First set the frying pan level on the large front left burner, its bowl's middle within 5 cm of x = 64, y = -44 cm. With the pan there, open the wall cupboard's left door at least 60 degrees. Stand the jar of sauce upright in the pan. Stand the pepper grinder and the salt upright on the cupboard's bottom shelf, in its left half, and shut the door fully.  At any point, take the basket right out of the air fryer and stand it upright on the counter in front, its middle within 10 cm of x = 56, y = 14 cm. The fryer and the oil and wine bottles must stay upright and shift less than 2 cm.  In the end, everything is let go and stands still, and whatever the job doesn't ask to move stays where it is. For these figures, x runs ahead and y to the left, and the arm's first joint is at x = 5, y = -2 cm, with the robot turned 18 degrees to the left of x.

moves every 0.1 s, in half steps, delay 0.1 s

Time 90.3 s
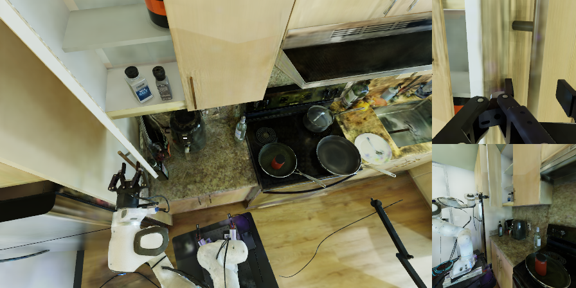C563 R423680320489499599401499489050e505732182

R586502611499494498500
R578502620499494498500
R573498624501494497500
R566494633501494497500
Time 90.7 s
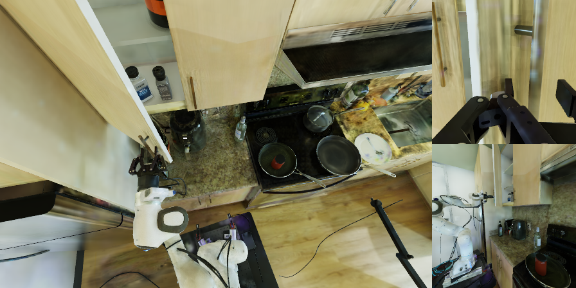C563 R436681336487500599401498487050e507728188

R563492641
R552486647
R544478650503496497500
R533474648
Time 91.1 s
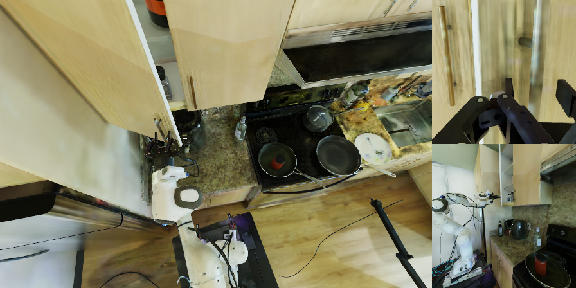C563 R446684355485501599401499485050e506721199

R526470646
R517470639504496500500
R510468631505496502500
R504466620506496504500
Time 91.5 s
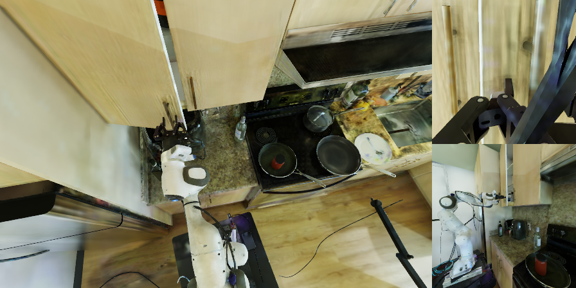C563 R451685374484502599401501484050e503715214

R498464611506496504500
R495464598506496504500
R494464588506496504500
R495464572506496504500
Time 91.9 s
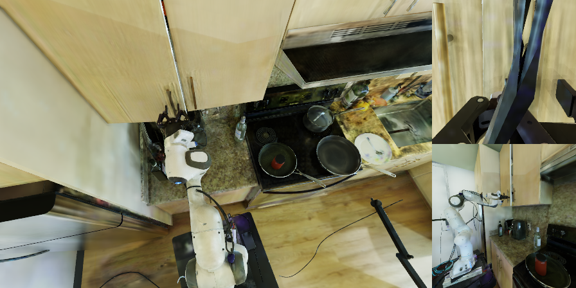C563 R451685389483503599401501483050e501712228

R496464559508496504500
R496464542508498504500
R498464529508498504500
R501466519506498504500
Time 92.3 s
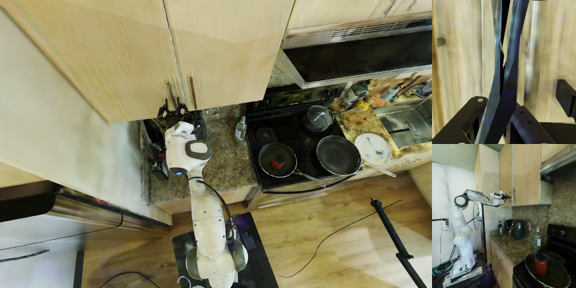C563 R451685397483502598402501483050e502711237

R501466515506498504500
R502468512506498504500
R500470513505498502500
R500472513
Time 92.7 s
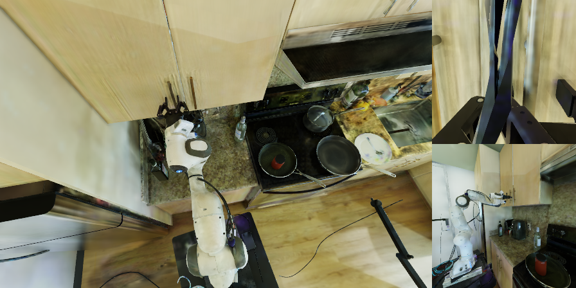C563 R450684399482502598402500482050e502711239

R500472513
R501472515
R503472514
R503474514
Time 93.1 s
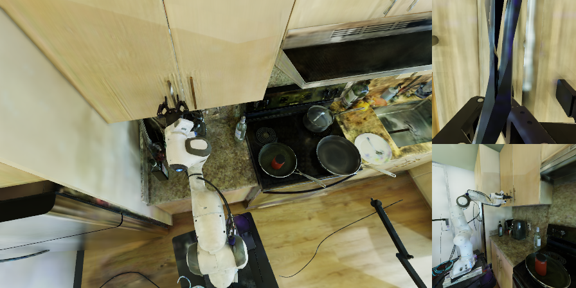C563 R450684400482502598402500482050e502711240

R503474514
R503474514
R502474512
R502474512
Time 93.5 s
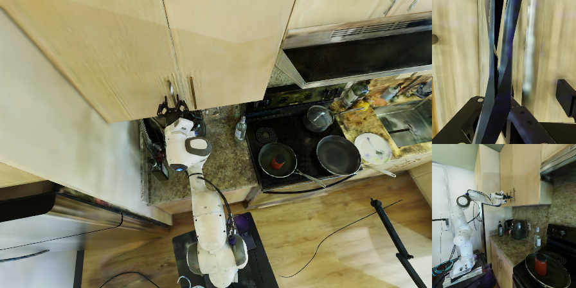C563 R450684400482502598402501482050e502711241

R502474512
R502474512
R502474512
R500500500500500500500
hold
